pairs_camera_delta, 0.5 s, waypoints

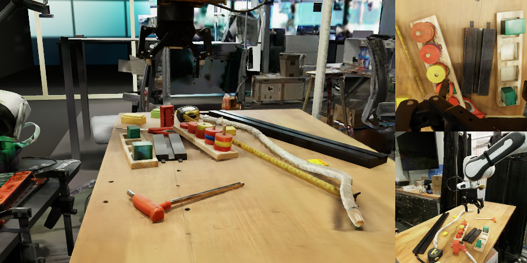R -46 -111 783, -2 98 22, -98 3 -19, 80. Camera 265, 0 -96 -27

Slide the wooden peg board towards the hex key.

position x=+60 y=-9 z=+38 rotation rx=+2.8 ry=-16.2 rz=-4.7
